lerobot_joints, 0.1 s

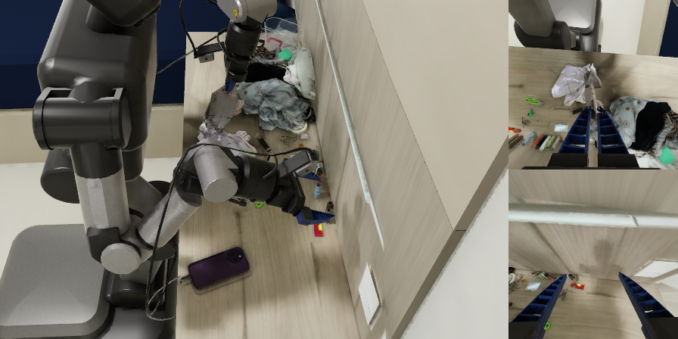R joints -6 -18 -3 -141 162 -80 97, 444 -216 261, 83 13 -54, 15 -99 -1, 102. L joints -58 78 -56 -120 -86 -89 28, 244 249 189, -26 0 -97, -10 99 3, 10. Camera 255 -863 1149, 4 64 -77, 100 -6 0
{"right_j1.pos": -6.0, "right_j2.pos": -18.2, "right_j3.pos": -3.2, "right_j4.pos": -140.7, "right_j5.pos": 161.9, "right_j6.pos": -79.9, "right_j7.pos": 96.5, "right_grip.pos": 100, "left_j1.pos": -57.8, "left_j2.pos": 78.1, "left_j3.pos": -55.9, "left_j4.pos": -120.5, "left_j5.pos": -85.5, "left_j6.pos": -89.4, "left_j7.pos": 28.4, "left_grip.pos": 10}

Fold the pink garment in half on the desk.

{"right_j1.pos": -6.0, "right_j2.pos": -18.2, "right_j3.pos": -3.2, "right_j4.pos": -140.7, "right_j5.pos": 161.9, "right_j6.pos": -79.9, "right_j7.pos": 96.5, "right_grip.pos": 100, "left_j1.pos": -66.6, "left_j2.pos": 74.1, "left_j3.pos": -64.9, "left_j4.pos": -120.4, "left_j5.pos": -86.5, "left_j6.pos": -89.4, "left_j7.pos": 22.9, "left_grip.pos": 0}
